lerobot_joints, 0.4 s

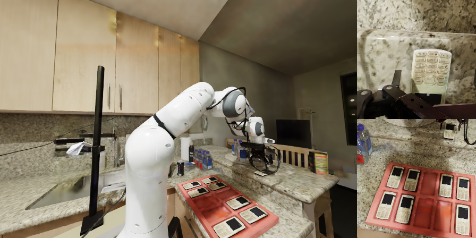R joints -18 50 14 -71 -13 121 13, 750 -114 165, 1 -2 -100, 25 97 -2, 86. Camera -126 -287 467, 65 76 5, 76 -65 -1
{"j1.pos": -17.6, "j2.pos": 49.8, "j3.pos": 13.6, "j4.pos": -71.1, "j5.pos": -12.6, "j6.pos": 120.7, "j7.pos": 13.0, "grip.pos": 97}

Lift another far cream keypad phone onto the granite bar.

{"j1.pos": -22.3, "j2.pos": 24.7, "j3.pos": 15.5, "j4.pos": -113.3, "j5.pos": -9.6, "j6.pos": 140.0, "j7.pos": 16.5, "grip.pos": 97}
